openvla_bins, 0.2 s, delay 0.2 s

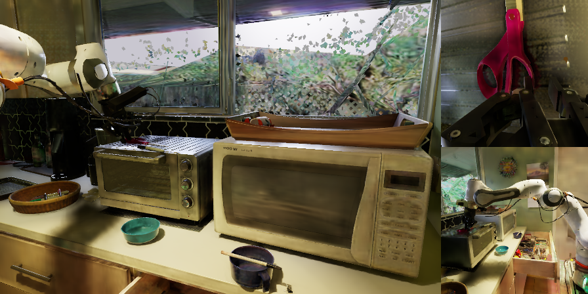R -354 -30 1044, 20 86 48, -50 51 -70, 24. Camera 438, -1 -98 -19

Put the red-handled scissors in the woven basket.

128 129 128 127 128 128 0
